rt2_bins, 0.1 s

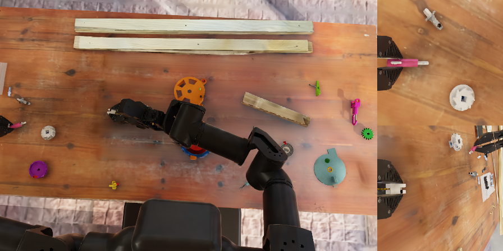R 424 270 23, 18 78 -60, 97 -22 0, 17. L 340 648 27, 9 -23 -97, -91 -42 2, 13. Camera 141 -22 1122, 22 2 -97, 7 -100 0

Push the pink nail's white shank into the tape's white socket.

0 128 128 128 128 128 128 255 134 113 138 128 128 119 255
